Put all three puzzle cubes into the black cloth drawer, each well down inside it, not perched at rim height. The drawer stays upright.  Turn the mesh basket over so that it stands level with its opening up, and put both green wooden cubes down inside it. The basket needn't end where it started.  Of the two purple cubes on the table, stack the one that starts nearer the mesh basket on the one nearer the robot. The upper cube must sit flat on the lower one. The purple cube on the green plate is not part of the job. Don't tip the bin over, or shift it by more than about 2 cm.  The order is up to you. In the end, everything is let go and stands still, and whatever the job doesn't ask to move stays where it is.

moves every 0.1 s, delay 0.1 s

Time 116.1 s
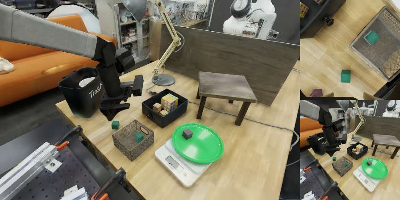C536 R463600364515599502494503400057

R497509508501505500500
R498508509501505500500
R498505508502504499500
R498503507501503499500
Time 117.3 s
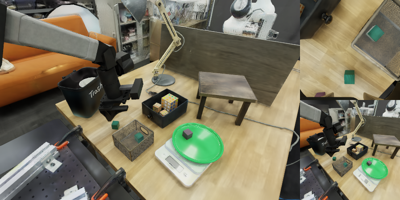C536 R461603366515599502488503401057

hold
R503511499499499500500
R505520497498498501500
R503520495498498502500
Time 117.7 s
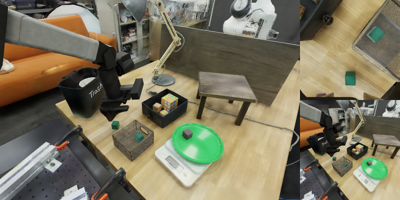C536 R462606367515599501488503401057

R503520493498498502500
R505516494498498502500
R503515493498498502500
R502516492498498503500
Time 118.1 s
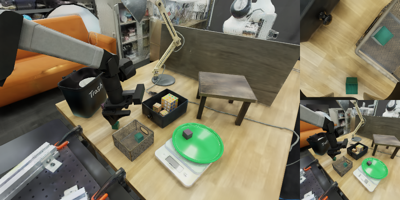C536 R463611367514599500489502401057

R504511493
R504509493
R502509494
R500510495
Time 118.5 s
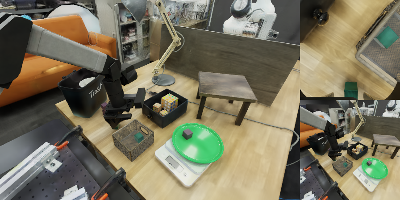C536 R464614367514599500489502401057

R498510495498499502500
R497509495498499502500
R498506496
R500504496
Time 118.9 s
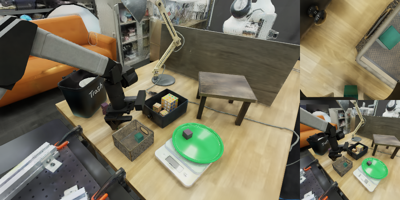C536 R463616367513599499489501401057

R500502496
R501502495
R501502496
R500502496
R500502496
R499502497
R499502497
R498502497
R498502498
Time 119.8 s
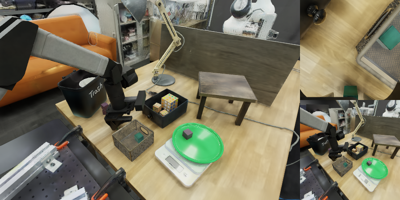C536 R463616367513599499490501401057

R498502498
R498502498
R498502498
R498502498
R498501498
hold
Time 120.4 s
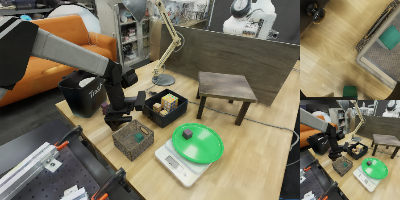C536 R463616367513599499490500401057

hold
hold
hold
R500500500500500500460
R500500500500500500460
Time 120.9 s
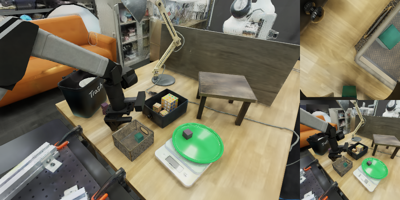C536 R463617366513599499490500401042

R500500500500500500460
R500499500500500500478
R501499500500500500479
R501499500500500500479
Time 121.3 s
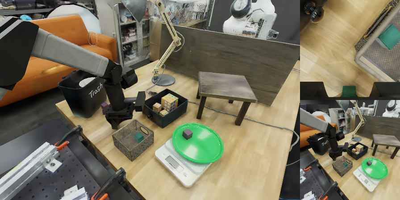C536 R463617366513599499490500400022

R501499500500500500479
R500481501502500499490
R499462501504500497490
R503443499505500496490
R509425499507500493490
R520423497510493492490
R528430495510485493490
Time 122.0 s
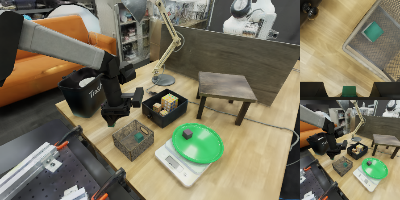C536 R461605362511599497491498400022

R534447488508478493490
R536460483507473492490
R532473477504471493490
R530479474504470494490
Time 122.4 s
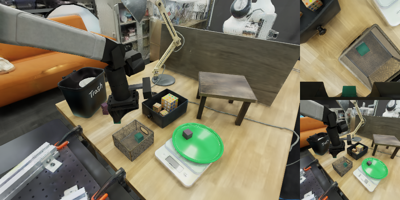C536 R472598353512599502514501401022

R522479484504477494490
R517487483504476494490
R515494480503474494490
R509506478502472496490
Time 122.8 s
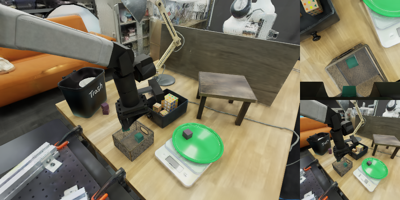C536 R478600346513599506533502406022

R505511480501474497490
R503509485501478498490
R502507493501485499490
R503506499501490499490
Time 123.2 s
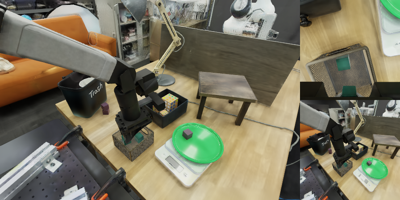C536 R478608339511599508553501415022

R502509501500495500490
R500512500499497501490
R499512499
R500510501
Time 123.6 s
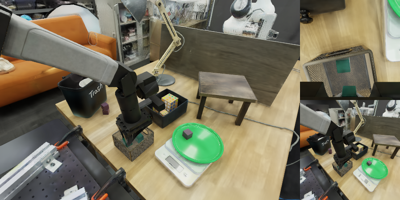C536 R479611339510599508556501417022

R501508501
R502509502
R500509501
R501507501
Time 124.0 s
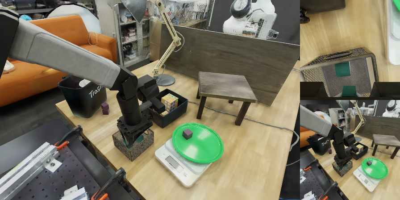C536 R479613340510599508556501417022

R502505501
R504504502
R505503503
R506500503
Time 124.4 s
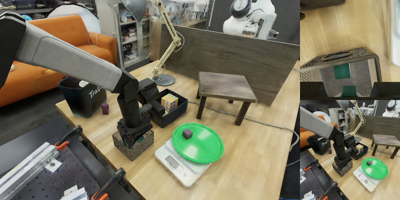C536 R478615339508599507556501417022

R506498504
R507496504
R507496504
R507496505
R506496504
R506496504
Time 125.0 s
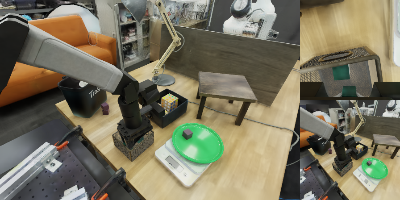C536 R479616339509599507556501417022

R505497504
R504497503
R502499501
hold
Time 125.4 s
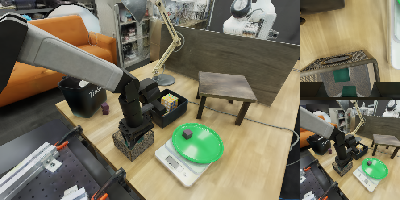C536 R480615340510599508556501417022

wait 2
R499500500499500500515
R499500500499500500515
R500500500499500500514
hold
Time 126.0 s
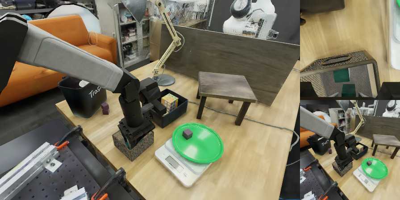C536 R480615340510599508556501417037

hold
R498501499
R498501499
hold
R498483499501500498500
R498465499503500496500
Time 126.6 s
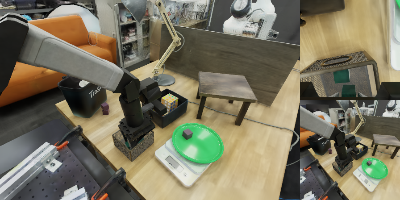C536 R480615340510599508556501417036

R501446502504501494500
R505428507505500492500
R505428512504500494500
R504435515502501497500
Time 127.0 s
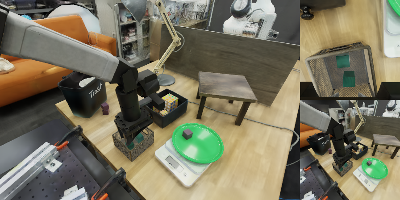C536 R479601339508599507556501417036

R499457518502500497500
R497476521502500496500
R493490518502501497500
R494492515
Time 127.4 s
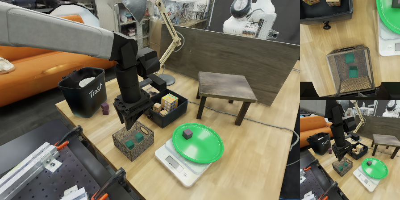C536 R478593344509599507558501418036

R496493512
R497493511
R496495511500501499500
R495496512
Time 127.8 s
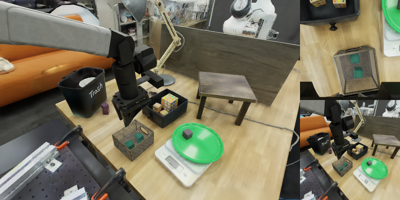C536 R477592347509599508557501418036

R497497510
R497499506
R498500503
R499500502
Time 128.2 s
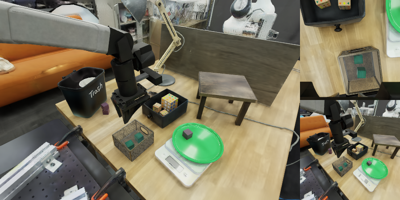C536 R476591348509599508557502418036

R499500502
R499500502
R499500502
R499500502
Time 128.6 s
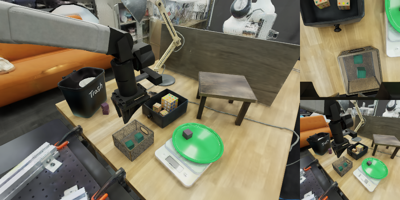C536 R476591349510599508557501418036

hold
hold
hold
hold
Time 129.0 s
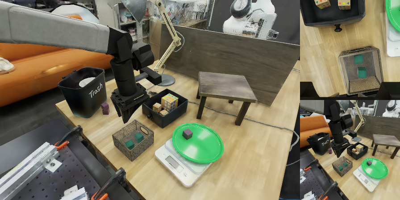C536 R476591349510599508557501418036

hold
hold
hold
hold
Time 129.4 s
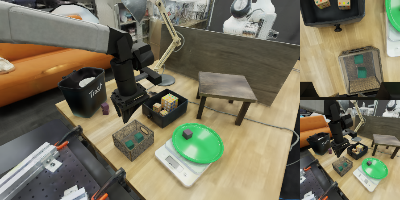C536 R476591349510599508557501417036

hold
hold
hold
hold
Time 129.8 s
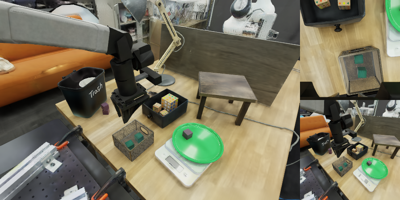C536 R476591349510599508557501417036

hold
hold
hold
hold
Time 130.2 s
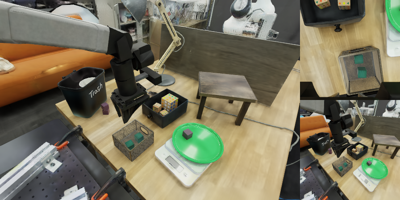C536 R476591349510599508557501417036

done
